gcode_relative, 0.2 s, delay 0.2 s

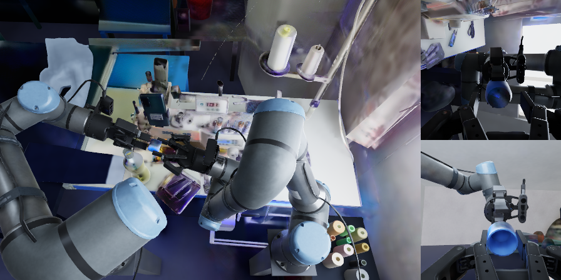R 258 138 372, 17 92 35, 98 -18 0, 41. L 267 173 385, -17 -92 -35, -7 -34 94, 60. Camera -125 -21 1065, 51 0 -86, 0 -100 1

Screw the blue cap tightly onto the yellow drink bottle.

T1 G91 G1 X0.0 Y0.0 Z0.0 A0.0 B0.0 C0.0 S0.9
T2 G91 G1 X-0.5 Y-2.6 Z-0.8 A0.0 B0.0 C0.0 S20.2
